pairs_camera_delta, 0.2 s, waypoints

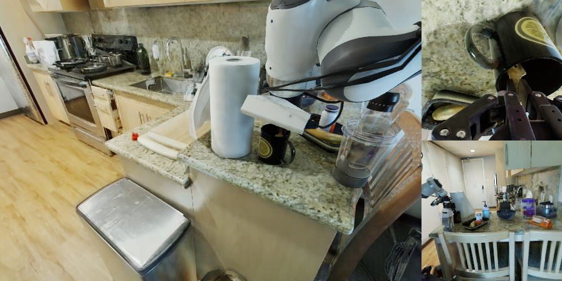R 204 -32 578, 23 54 81, -78 -39 48, 10. Camera 381, -2 -85 -52

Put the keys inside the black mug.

position x=-1 y=+7 z=+5 rotation rx=+1.9 ry=-0.6 rz=+0.9 grip=-10
